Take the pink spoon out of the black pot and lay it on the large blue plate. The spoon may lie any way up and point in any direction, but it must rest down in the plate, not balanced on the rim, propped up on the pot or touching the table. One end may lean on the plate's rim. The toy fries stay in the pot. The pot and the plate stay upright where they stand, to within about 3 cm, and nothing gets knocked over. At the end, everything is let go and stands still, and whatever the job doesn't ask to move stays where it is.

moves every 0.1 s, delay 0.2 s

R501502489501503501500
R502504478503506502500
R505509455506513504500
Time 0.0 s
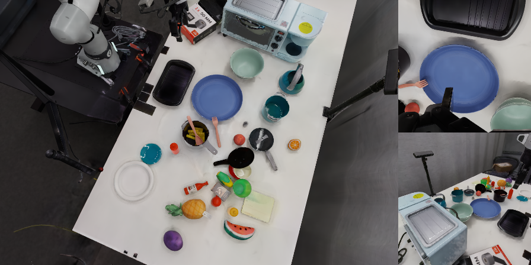C574 R482698403512597481523516596088e357614435

R509512436509518505500
R513517422511522507500
R516521417512524508500
R518526418513525509500
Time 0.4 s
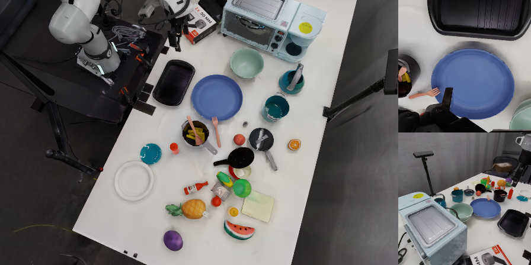C574 R482702388508599485536512593088e365613432

R519529420514526509500
R520532423514526509500
R520534423514526509500
R520538425514526509500
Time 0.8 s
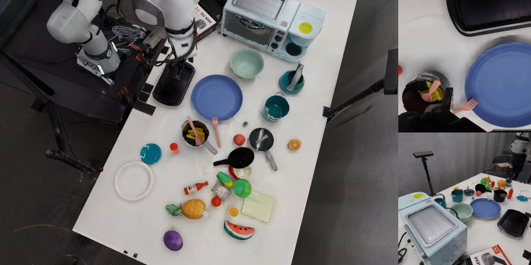C574 R484710363498600495557505582088e383612421

R520541427514526509500
R518544436513524508500
R517546444512522507500
R514544461510519506500
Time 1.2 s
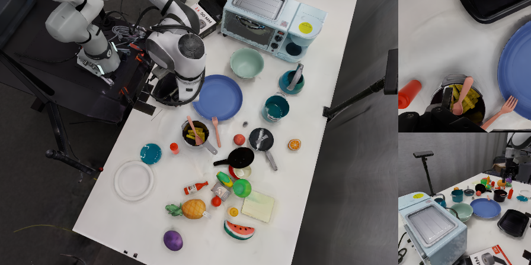C574 R486723341491599509575501566088e401617406

R512541474509517506500
R509530487507513504500
R507521496506510503500
R505508500504507502500
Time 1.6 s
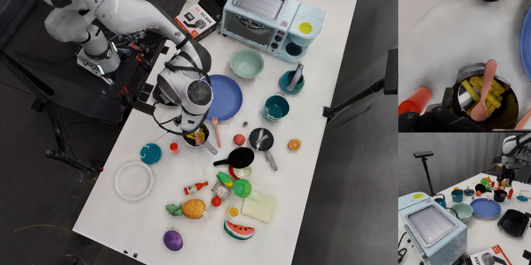C574 R488738331488598518585500553088e413626394

R504499501503505501500
R503494501502504501500
R502493501502503501500
R501494501502503501500
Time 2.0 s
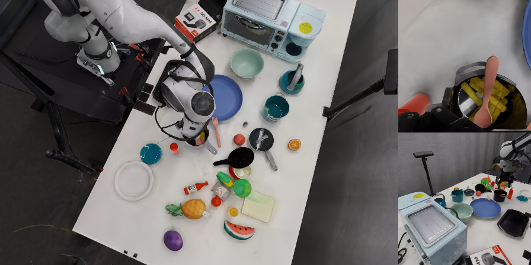C574 R489741330487597521587501550088e416629391

R501495501502502501500
R501496501
R501498500
hold
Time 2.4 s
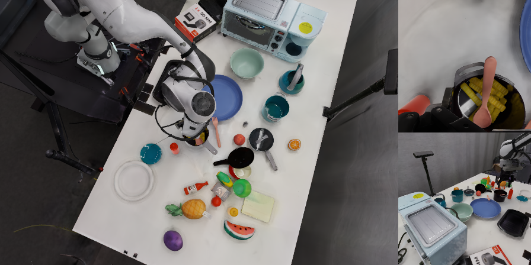C574 R489740331487597522587501549088e416629391

hold
hold
hold
hold
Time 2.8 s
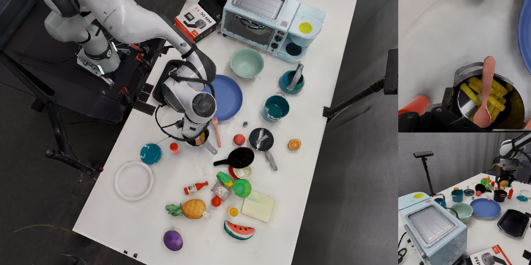C574 R489740330487597523588500548088e416629391

hold
hold
R498508504500501500460
R495516508500501500460
R492529512500502500463
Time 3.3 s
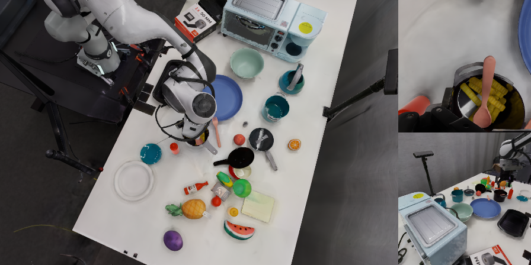C574 R490740330487597523588500548087e417629391

R490539514500502499473
R491538512499502499482
R492532510498501499491
R495520507498500498492
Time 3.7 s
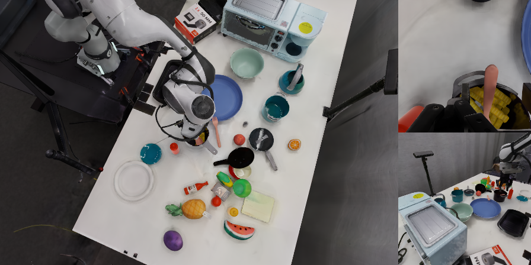C574 R488746333486596524588501547053e417630391

R498511504498500498492
R499505503498500498487
R499503502498500498492
R499503502498500498488
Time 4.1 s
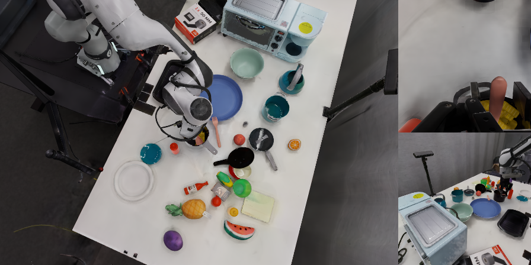C574 R487753335486596524589501546038e418631390

R499503502498500498493
R499502502498500498470
R498501503499500498475
R498498503499500499478
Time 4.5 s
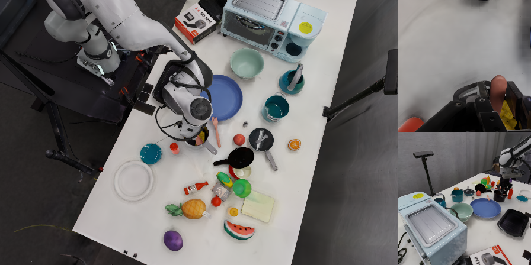C574 R487753334487596524589501546022e418631390

R498496503500500499486
R497489505500500500486
R496482507500500500486
R494467512
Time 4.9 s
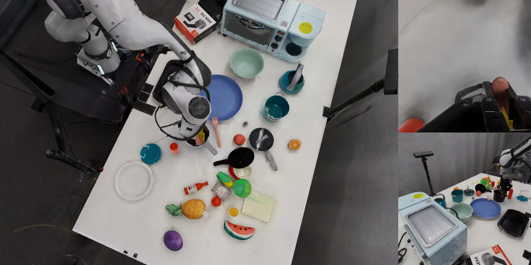C574 R487753335488597523589500546015e417630391

R490453518
R491439531499500500490
R493431542496500499490
R508448558488499495490
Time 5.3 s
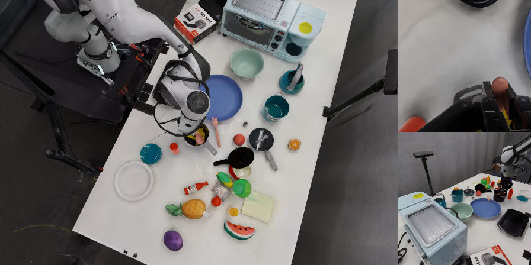C574 R487746337489597522589499546015e414626394

R521470570480499492490
R531500574472499489490
R535522573468499487490
R534540566470499487490
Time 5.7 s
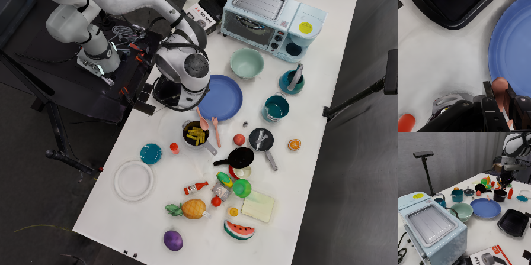C574 R495732355498600507589498545015e405618407

R534549558473499487490
R531556545482499491490
R530560535490499495490
R527559520495499498490
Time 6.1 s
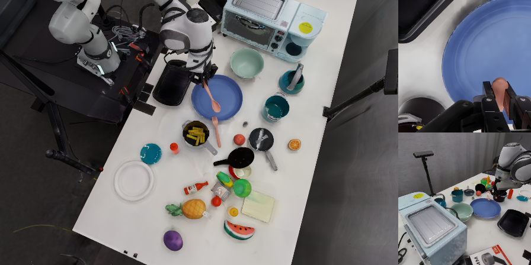C574 R504743374510598481589500546015e403616414

R524556508497499499490
R521545498
R518535493
R516521491
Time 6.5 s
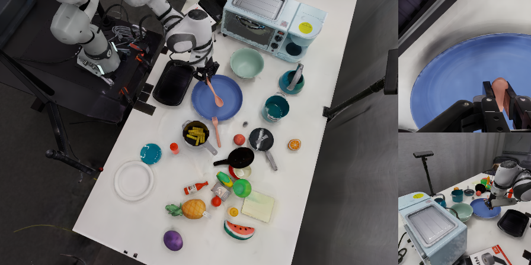C574 R508759384513596477589499546015e413620413

R515510491497499501490
R513503491497499501490
R512500491497499500490
R510500492497499501490
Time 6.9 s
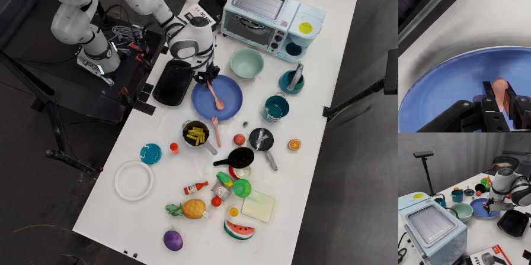C574 R510766384513596477589499545015e419624411

R509501492497499501490
R508502493497499501490
R505503495
R502502497
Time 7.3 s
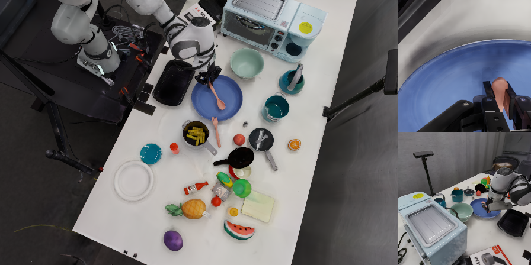C574 R512766383514596476589499546015e420625411

hold
hold
R498499500
R498499500
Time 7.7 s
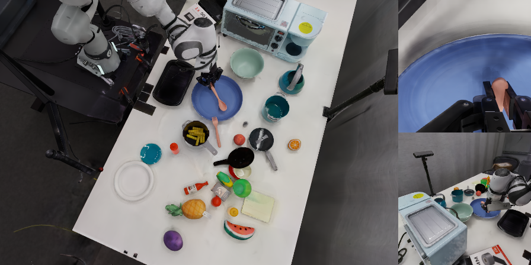C574 R513767382513596474589500546015e421626411

R498499500
R498499500
R498499501
R498499501
R498499501
R498499501
R498499501
R498499501
R498499501
R498499501
R498499501
R499498501
R499498501
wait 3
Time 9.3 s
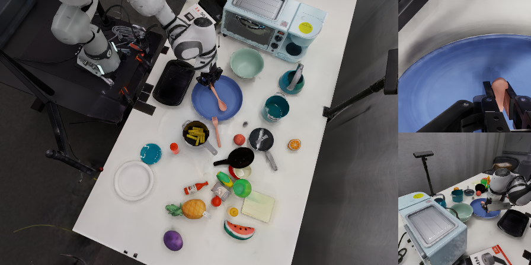C574 R512766382513596474589500546015e421625411

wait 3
R501506500
R501511500
R501510500
R502510499
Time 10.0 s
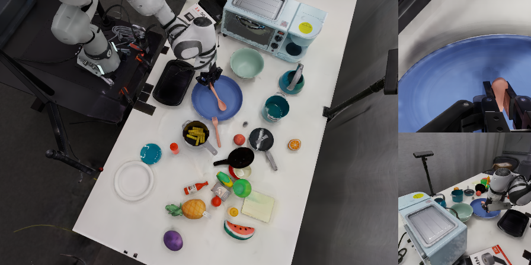C574 R512766382513596474589500546015e421625411

R503509499501500500530
R504508499501500499530
R504502500501500499540
R504496500501500499540
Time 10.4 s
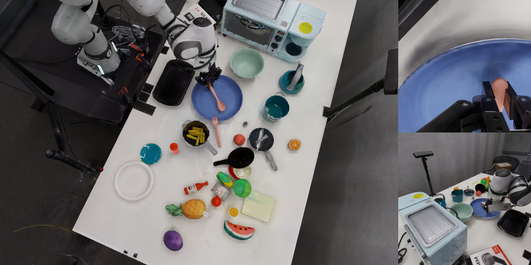C574 R511767382512596474589501546025e421625411

R503482502501499499540
R502468504501500499540
R500452507501500500538
R495442509501499501530
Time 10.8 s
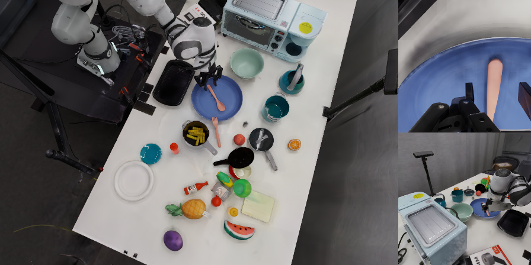C574 R512765382514595474589500545059e419624412

R492447509501499501521
R490456507501498502512
R489474504
R490488503502498502500
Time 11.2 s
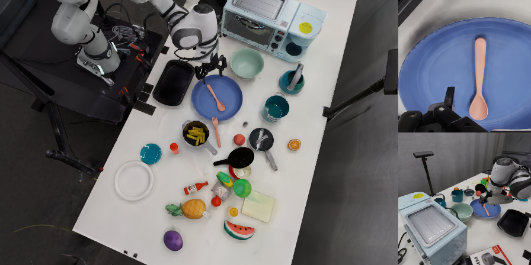C574 R514751384515595473589499545087e413620414

R493497502502499502500
R494501501502499502500
R496501501502499502500
R497500501502499502500
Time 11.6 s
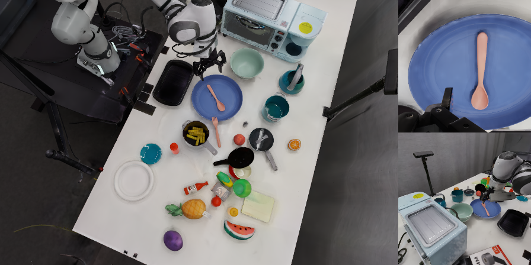C574 R512747384514595472589500545089e408617416

R498499501
hold
hold
hold
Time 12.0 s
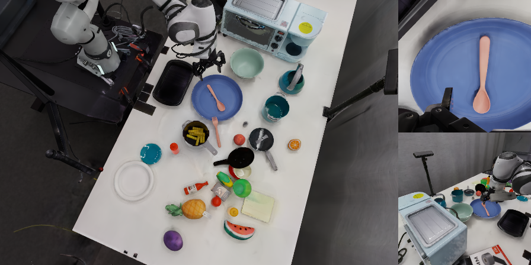C574 R511747385513596474589500546089e408617416

hold
hold
hold
hold
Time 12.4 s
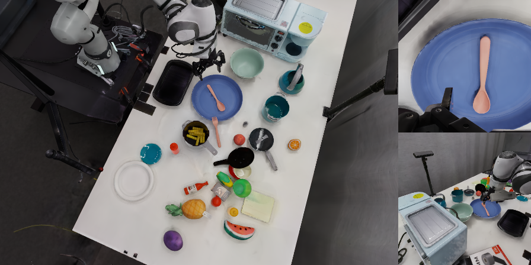C574 R511747385513596474589501546089e407617416

hold
hold
hold
hold
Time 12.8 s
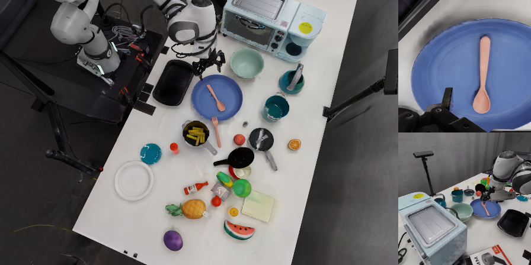C574 R511747385513596474589501546089e407617416

hold
hold
hold
hold
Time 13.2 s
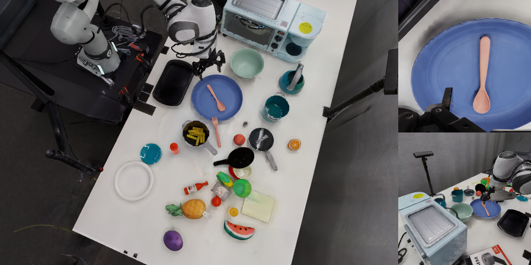C574 R511746385513596474589501546089e407617416

hold
hold
hold
hold
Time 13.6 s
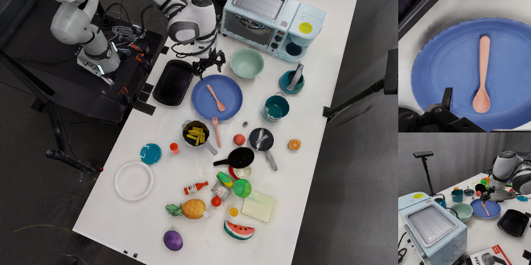C574 R511746385513596474589501546089e407617416

done
